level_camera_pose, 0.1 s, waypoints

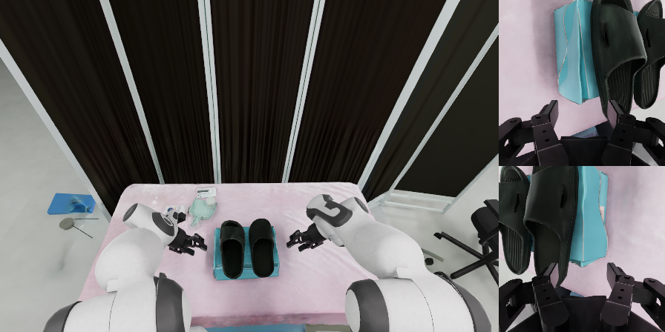R 211 968 502, -56 83 -4, 83 56 7, 58. L -183 966 482, 56 83 3, 83 -56 2, 58. Camera 1165, 2 71 70, 100 -2 0
R553742376444583496583556507058 L454742370556583503583444502058

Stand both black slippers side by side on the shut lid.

R553741374446584494584554507058 L454741369555583501583445503058
